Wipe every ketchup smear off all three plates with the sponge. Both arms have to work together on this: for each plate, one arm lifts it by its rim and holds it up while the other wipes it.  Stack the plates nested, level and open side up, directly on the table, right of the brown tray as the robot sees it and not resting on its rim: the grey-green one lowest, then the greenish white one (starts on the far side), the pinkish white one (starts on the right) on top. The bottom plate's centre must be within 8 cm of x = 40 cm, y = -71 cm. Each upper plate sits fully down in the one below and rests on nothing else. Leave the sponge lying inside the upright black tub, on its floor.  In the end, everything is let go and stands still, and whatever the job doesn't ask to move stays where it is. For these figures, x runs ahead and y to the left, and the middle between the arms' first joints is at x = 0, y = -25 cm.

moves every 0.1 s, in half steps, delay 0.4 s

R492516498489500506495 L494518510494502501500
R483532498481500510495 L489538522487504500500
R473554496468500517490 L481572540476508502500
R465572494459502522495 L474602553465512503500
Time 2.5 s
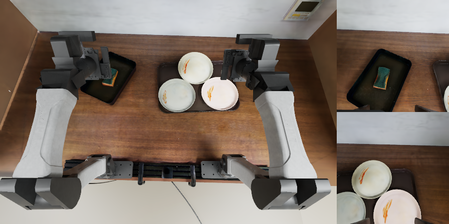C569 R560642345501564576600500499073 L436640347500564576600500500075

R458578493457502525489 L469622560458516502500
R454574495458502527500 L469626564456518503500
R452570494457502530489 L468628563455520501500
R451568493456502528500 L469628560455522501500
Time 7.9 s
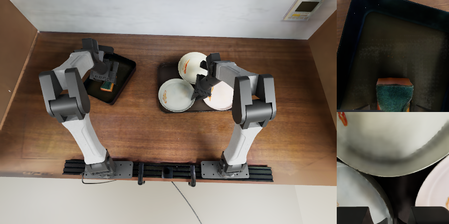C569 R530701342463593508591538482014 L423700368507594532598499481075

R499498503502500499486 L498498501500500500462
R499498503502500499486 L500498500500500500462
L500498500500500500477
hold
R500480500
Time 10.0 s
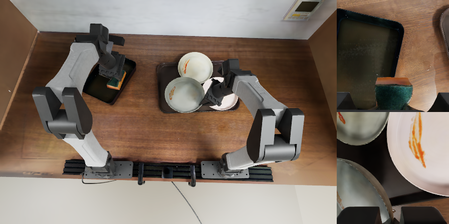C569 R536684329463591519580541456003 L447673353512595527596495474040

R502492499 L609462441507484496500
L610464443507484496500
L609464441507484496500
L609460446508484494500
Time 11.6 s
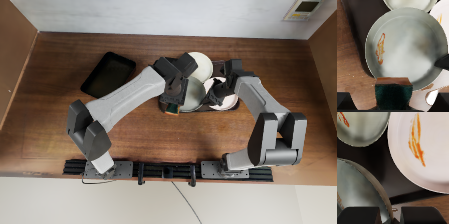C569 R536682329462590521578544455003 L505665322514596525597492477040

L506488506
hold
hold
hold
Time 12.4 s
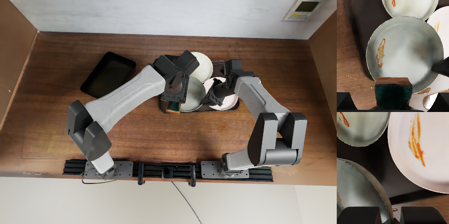C569 R536682329462590521578544455003 L507663324514595529598491480040

L517550575487452500500
L514558565488450499500
L507558535489454497500
L503556514492460493500
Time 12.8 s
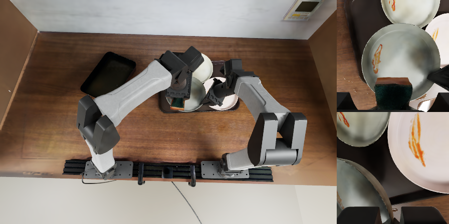C569 R536682329462590521578544455003 L512665331511596527599491490040

L497552504494466492500
L485558490489470497500
L480540493493492499500
L480522501497512499500
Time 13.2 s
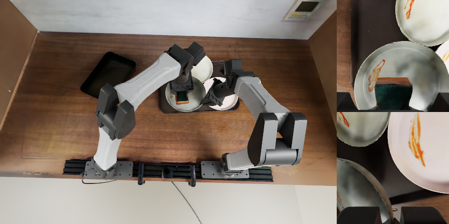C569 R536682329462590521578544455003 L516673339508596526599489513040

L477514512506548499500
L473512521511578499500
L474508523516608500500
L479500525521626498500
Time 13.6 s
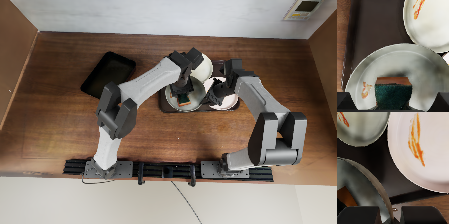C569 R536682329462590521578543455003 L516680339507596526597488520040

L489496522522630495500
L494494514521628493500
L492494511517604493500
L493496508513582491500
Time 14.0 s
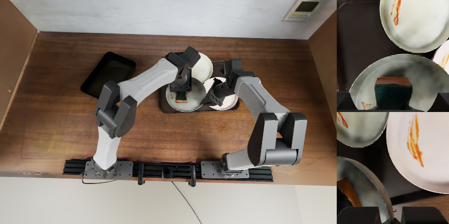C569 R537682329463590521578543455003 L516682346521593530596485478040

L492498502506542494500
L488500499501508497500
L478504489490464503500
L469506480483432507500
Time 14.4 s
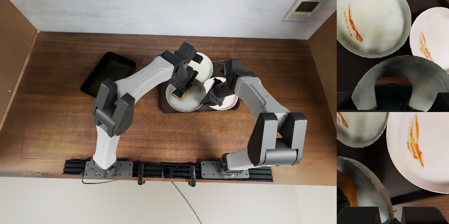C569 R536682329463590521578543454003 L516682348538590521572486432040

L467506463473398510500
L467502452469378510500
L482494450470374507500
L498488454474376503500
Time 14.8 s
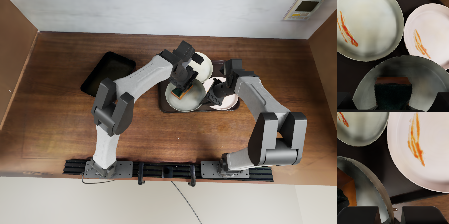C569 R536682329462590521578543455003 L516682348536590523576485437040

L508486468481398499500
L516482487490420494500
L512484501499462494500
L505490509503496494500
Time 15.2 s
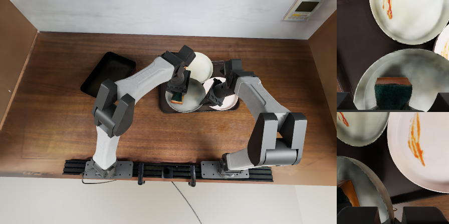C569 R536682329462590521578543455004 L511684340514597521599487492040

L496494518512542493500
L492498527520574494500
L487502527524606494500
L482504521525624496500
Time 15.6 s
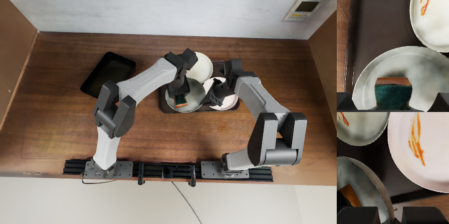C569 R536682329462590521578544455004 L513683339509597521597487520040

L486498521526628493500
L492494515525626491500
L498494508519604490500
L502496504515582490500
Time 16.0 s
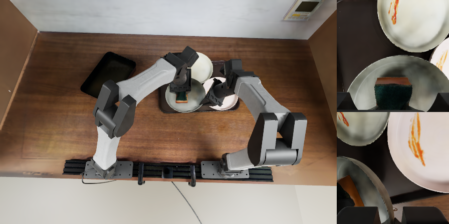C569 R536682329462590521578543455004 L516683345525593528596481478040

L496498502505542493500
L490502499498508496500
L480504493488464502500
L470506482481430508500
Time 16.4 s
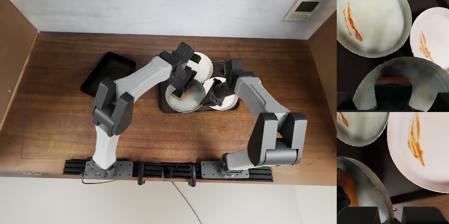C569 R536682329462590521578543455004 L516683348540589520571483432040

L467506468472398511500
L466504454466378514500
L481496451466376509500
L498488454470378507500
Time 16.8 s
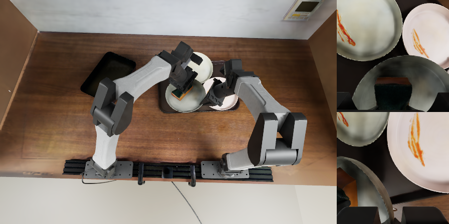C569 R536682329462590521578543455004 L516683347539590521575482437040

L508486468478400501500
L516482487487420498500
L512470501498458496500
L504458507508490498500
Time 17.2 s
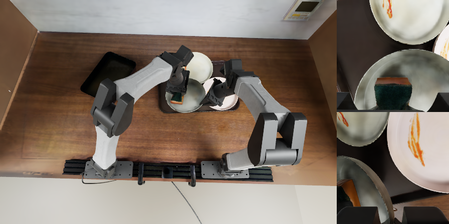C569 R536682329462590521578543455005 L511685340517597519598484492040

L499444514516514500500
L493432513521528505500
L490420507523538506500
L485416501525544505500
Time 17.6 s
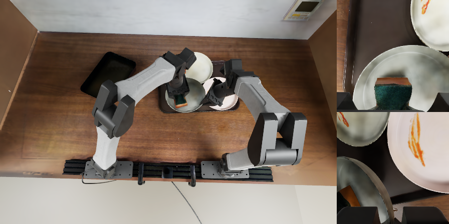C569 R536682329462590521578544455004 L513682339511597519597485521040

L476420477522548502500
L467428456517552502500
L458444434510550506500
L455464424505550509500
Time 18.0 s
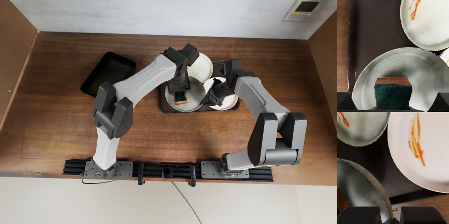C569 R536682329462590521578544455002 L512675339510596525599487507040

L461482432500542509500
L467488443499536507500
L476494460500524504500
L481496474499516503500
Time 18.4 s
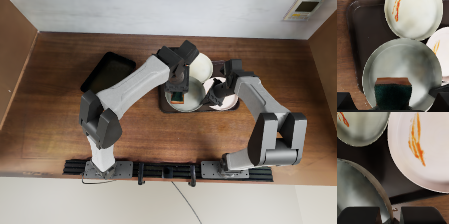C569 R536682329462590521578544455002 L509664333516594530598488484040

L485498481498510501500
L487498484496508500500
L487498484496508500500
L487498484497506499500
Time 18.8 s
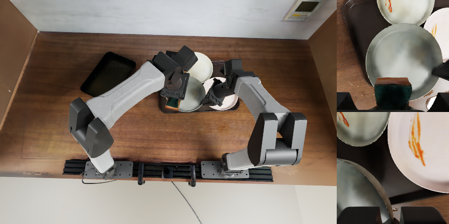C569 R536682329462590521578544455002 L506663328517594529596492473040

L491498487
L495498491
hold
hold
